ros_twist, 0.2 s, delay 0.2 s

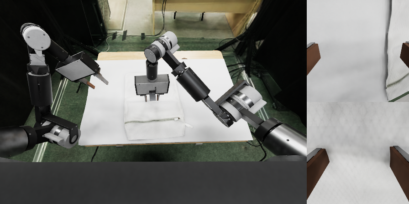R 512 0 18, 0 0 -100, -8 100 0, 52. L 549 247 94, 0 -43 -90, 0 -90 43, 74. Base. Head 0 60. Camera 136 0 650, 50 -1 -87, 0 -100 1

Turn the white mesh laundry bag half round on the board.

right_twist: {linear: {x: -0.001, y: 0.001, z: -0.005}, angular: {x: 0.00, y: 0.00, z: 0.00}}
right_gripper: {position: 0.052}
left_twist: {linear: {x: 0.000, y: 0.000, z: 0.000}, angular: {x: 0.00, y: 0.00, z: 0.00}}
left_gripper: {position: 0.074}
cmd_vel: {linear: {x: 0.000, y: 0.000}, angular: {z: 0.00}}
head: {pan: 0.00, tilt: 0.00}
